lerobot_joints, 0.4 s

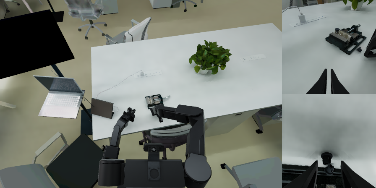R joints -73 16 110 -73 78 35 -35, 534 -57 19, 31 13 -94, -37 93 0, 39. L joints 13 -13 -9 86 18 -25 -25, 516 122 78, 80 -52 -30, -55 -84 0, 6. Camera -82 46 1257, 55 1 -84, 0 -100 -1
{"right_j1.pos": -72.7, "right_j2.pos": 16.1, "right_j3.pos": 109.9, "right_j4.pos": -73.3, "right_j5.pos": 78.1, "right_j6.pos": 35.2, "right_j7.pos": -35.2, "right_grip.pos": 39, "left_j1.pos": 12.6, "left_j2.pos": -12.7, "left_j3.pos": -9.4, "left_j4.pos": 85.9, "left_j5.pos": 17.6, "left_j6.pos": -24.7, "left_j7.pos": -24.7, "left_grip.pos": 6}

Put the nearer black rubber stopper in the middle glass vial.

{"right_j1.pos": -74.6, "right_j2.pos": 16.9, "right_j3.pos": 109.5, "right_j4.pos": -75.9, "right_j5.pos": 77.8, "right_j6.pos": 36.4, "right_j7.pos": -36.2, "right_grip.pos": 40, "left_j1.pos": 12.6, "left_j2.pos": -12.7, "left_j3.pos": -9.4, "left_j4.pos": 85.9, "left_j5.pos": 17.6, "left_j6.pos": -24.7, "left_j7.pos": -24.7, "left_grip.pos": 7}
